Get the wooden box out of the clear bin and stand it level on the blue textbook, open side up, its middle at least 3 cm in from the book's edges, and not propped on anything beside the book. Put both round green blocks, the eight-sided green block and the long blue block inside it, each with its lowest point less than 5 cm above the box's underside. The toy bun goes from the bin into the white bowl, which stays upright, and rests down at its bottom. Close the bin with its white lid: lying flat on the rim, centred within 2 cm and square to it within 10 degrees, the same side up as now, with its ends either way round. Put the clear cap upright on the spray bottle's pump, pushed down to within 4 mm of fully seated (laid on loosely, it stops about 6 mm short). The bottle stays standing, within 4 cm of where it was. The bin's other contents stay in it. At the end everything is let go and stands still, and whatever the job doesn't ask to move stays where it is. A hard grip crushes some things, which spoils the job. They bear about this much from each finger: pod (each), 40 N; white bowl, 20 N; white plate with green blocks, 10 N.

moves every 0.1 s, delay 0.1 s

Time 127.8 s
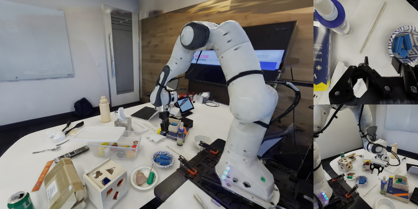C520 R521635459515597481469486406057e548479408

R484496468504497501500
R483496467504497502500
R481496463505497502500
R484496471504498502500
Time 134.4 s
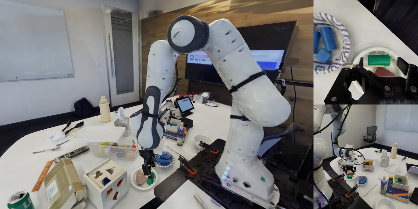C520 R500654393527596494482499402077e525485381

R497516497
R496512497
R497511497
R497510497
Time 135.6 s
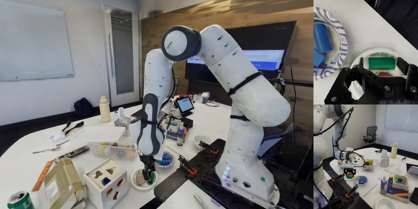C520 R500660393527596494482499402077e521491383

R498502497
R500501498
hold
hold
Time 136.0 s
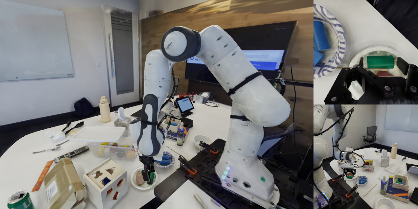C520 R499661393525597494482498402077e521492383

hold
R502499499
R502499499
R502499499
R501498500
hold
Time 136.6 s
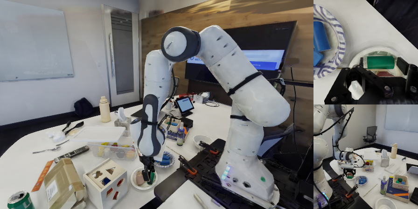C520 R500661393525597494482498402077e521492383

hold
hold
hold
hold
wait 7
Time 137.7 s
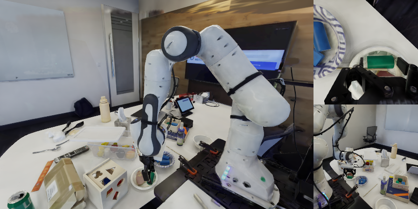C520 R499661393525597494481498402077e521491383

hold
hold
R500501500500499500460
R500501500500500500460
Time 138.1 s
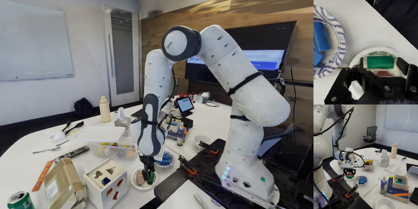C520 R500661393525597494482498402073e521491383

R500501500500500500460
R500501500500500500460
R500501500500500500460
R500501500500500500460
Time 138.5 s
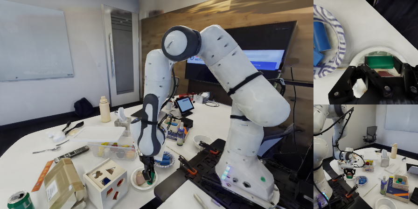C520 R500661393525597494482498402060e521491383

R500501500500500500460
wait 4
R506492499
R511484497
R514466499
R514449502
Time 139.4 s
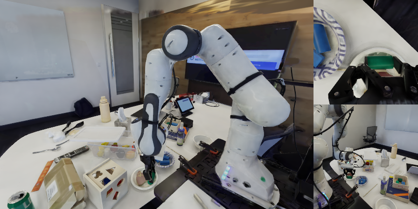C520 R502659392525597493482498402060e523488383

R517439521501501501490
R522434538501502502490
R524446548501502502490
R524460551501502502490
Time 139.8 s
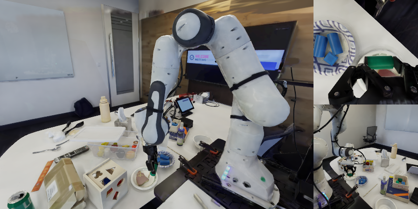C520 R505644400523597494480498402060e532478383

R522473549501502501490
R517484536
R514488535501500500490
R513489538501500501490
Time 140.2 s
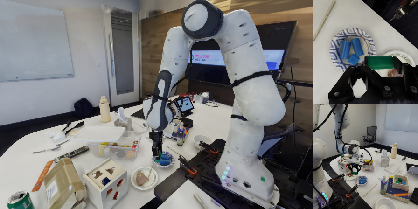C520 R510638412520598493476498403060e540472387

R514488544
R511489539502500501490
R511488542
R509488544502500501490
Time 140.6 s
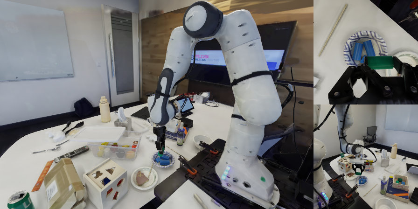C520 R515637423518598493474498403060e544472391

R509488549502500501490
R507490542
R509490544502500501490
R509490545501500501490
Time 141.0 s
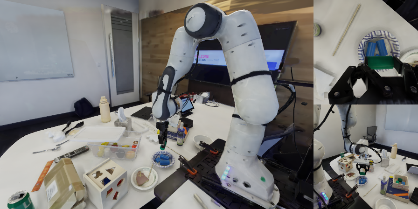C520 R518634434515599494472499404060e547471395

R511489549501501501490
R509490542
R509491543501501500490
R509492544501500500490
